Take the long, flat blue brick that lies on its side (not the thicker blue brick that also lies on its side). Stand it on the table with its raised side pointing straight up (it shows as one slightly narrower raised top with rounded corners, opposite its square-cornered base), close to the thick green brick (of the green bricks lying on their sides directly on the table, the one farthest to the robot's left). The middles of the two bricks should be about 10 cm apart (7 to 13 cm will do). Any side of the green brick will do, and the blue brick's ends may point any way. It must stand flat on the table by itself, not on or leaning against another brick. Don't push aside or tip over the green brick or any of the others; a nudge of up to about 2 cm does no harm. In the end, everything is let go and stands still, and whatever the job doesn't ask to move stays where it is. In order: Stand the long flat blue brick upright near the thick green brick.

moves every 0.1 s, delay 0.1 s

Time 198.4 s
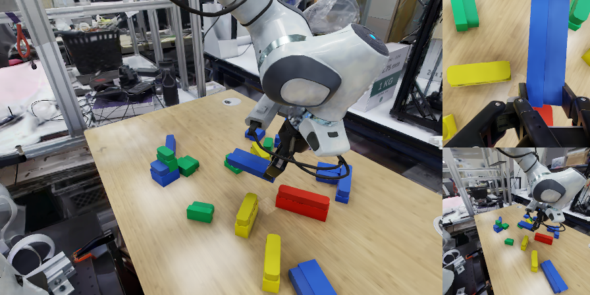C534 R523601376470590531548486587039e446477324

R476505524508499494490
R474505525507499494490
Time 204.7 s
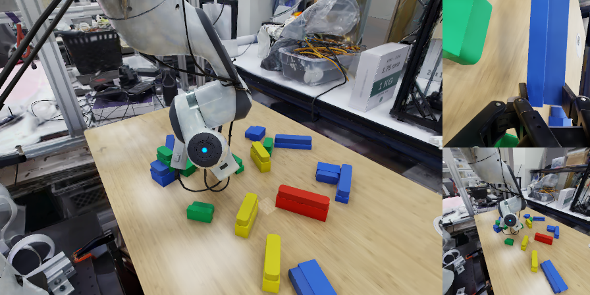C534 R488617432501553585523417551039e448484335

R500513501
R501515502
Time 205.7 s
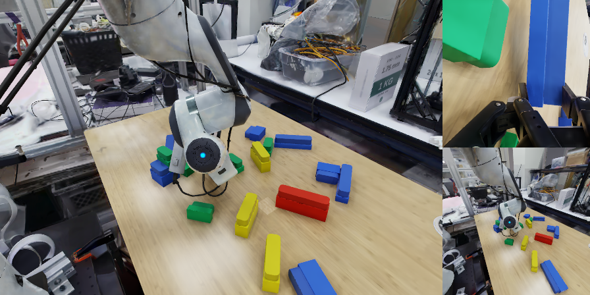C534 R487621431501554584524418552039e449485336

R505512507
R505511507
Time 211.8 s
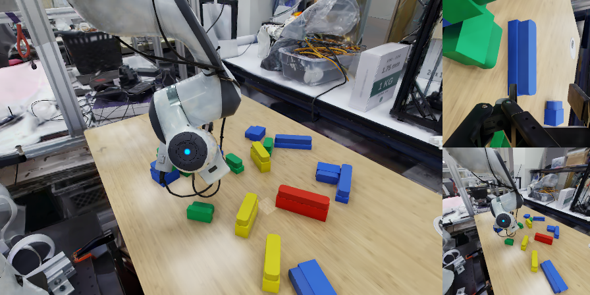C534 R483609419501552585523417551058e438474328

hold
hold
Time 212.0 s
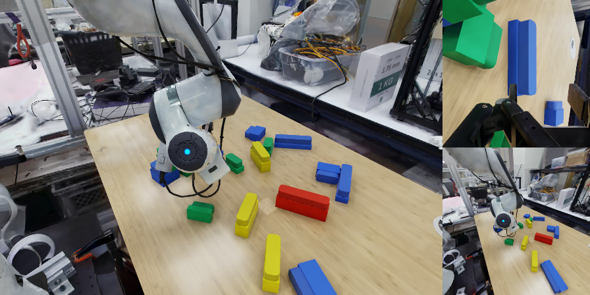C534 R483609419501552585523417551058e438474328

done
